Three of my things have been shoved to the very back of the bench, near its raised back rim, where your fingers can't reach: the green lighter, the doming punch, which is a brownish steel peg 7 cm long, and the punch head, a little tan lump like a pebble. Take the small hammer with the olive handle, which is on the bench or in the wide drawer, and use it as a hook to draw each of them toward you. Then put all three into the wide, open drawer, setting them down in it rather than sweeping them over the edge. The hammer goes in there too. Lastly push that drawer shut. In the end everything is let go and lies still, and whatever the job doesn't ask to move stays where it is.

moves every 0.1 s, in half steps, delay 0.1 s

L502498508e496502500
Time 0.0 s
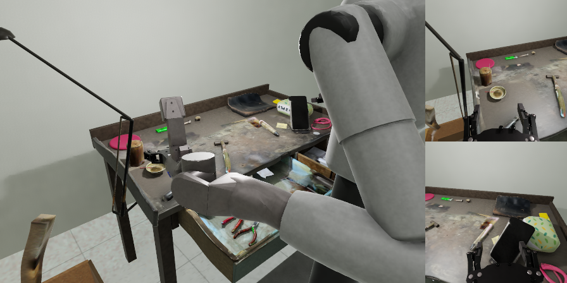C528 R607593519426528561564502577070e679569400 L470592415464528589593502537071e560567308

L510496529503504498500e485506502
L522490559508510498500e467510503
L536486583510514497500e450514505
L551484602510518494500e436514509
L566486612509522492500e424514511
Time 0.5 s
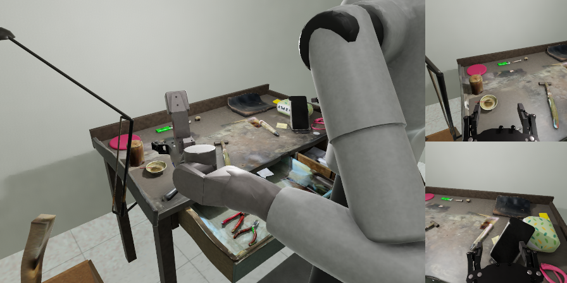C528 R607593519426528561564502577070e679569400 L475590427470524592595498531070e553568309

L580492613505524493500e414510514
L592502606502526495500e409506517
L600512595495526496500e405498519
L601528576489524497500e403490520
L600542554486524499500e406482521
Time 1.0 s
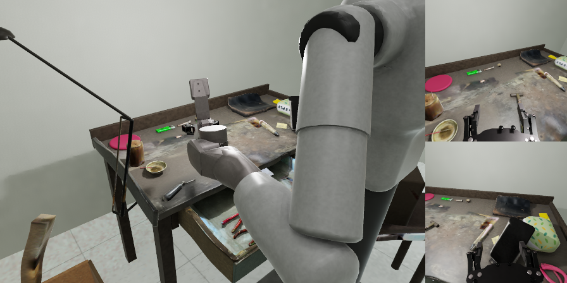C528 R607593519426528561564502577070e679569400 L495591453490524596599492512070e532569313

L590558529479522500500e412476520
L574568509477518504500e419470519
L558572493476514507500e427466516
L542574476474512508500e434464514
L526568469475508509500e447466512
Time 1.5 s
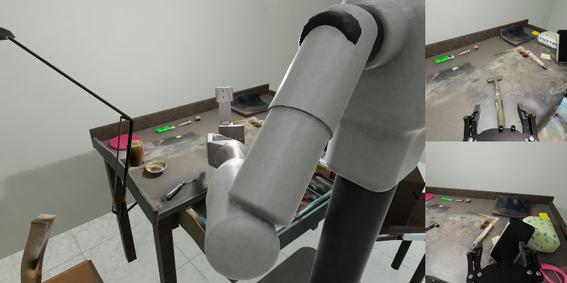C528 R607593519426528561564502577070e679569400 L514606457503542591600495499070e512563317

L512558468480504509500e459470509
L507544471485504506500e471476505
L503528480490502503500e483484503
L500512491e492494502
L499504498
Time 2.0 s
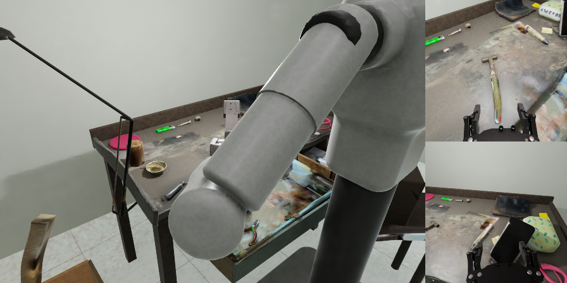C528 R607593519426528561564502577070e679569400 L516617451503554584600500496070e503557318

hold
hold
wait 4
L501518511500500500471
L501534522500500500471
L502544531500500500481
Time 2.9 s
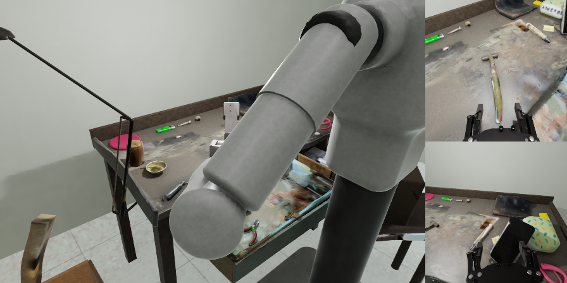C528 R607593519426528561564502577070e679569400 L516620452503555584600500496053e504559320

L501546534
L501540527
L501534518
L501526511
L502522508
